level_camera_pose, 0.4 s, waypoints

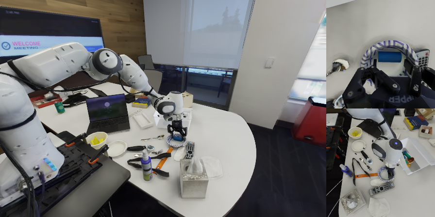R 93 619 732, 7 100 -6, 89 -9 -44, 74. Camera 654, -1 46 89, 100 2 0
R523655433507600494589491456074

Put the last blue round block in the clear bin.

R524656434507600496589492455075
